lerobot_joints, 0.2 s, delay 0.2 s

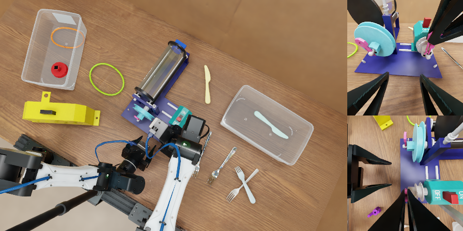R joints 10 94 71 -60 -27 -74, 303 -126 131, 2 46 -89, 99 -10 -3, 5. L joints -72 106 51 5 -56 -47, 251 -76 81, 88 -7 -48, -8 -100 0, 59. Camera 271 -180 959, 14 8 -99, 49 -87 0
{"right_j1.pos": 9.8, "right_j2.pos": 94.1, "right_j3.pos": 70.9, "right_j4.pos": -59.6, "right_j5.pos": -27.1, "right_j6.pos": -74.0, "right_grip.pos": 5, "left_j1.pos": -71.8, "left_j2.pos": 105.9, "left_j3.pos": 51.0, "left_j4.pos": 4.7, "left_j5.pos": -55.7, "left_j6.pos": -46.6, "left_grip.pos": 64}

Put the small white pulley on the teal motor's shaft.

{"right_j1.pos": 9.8, "right_j2.pos": 94.7, "right_j3.pos": 71.2, "right_j4.pos": -59.5, "right_j5.pos": -26.0, "right_j6.pos": -74.1, "right_grip.pos": 0, "left_j1.pos": -71.8, "left_j2.pos": 105.9, "left_j3.pos": 51.0, "left_j4.pos": 4.7, "left_j5.pos": -55.7, "left_j6.pos": -46.6, "left_grip.pos": 64}
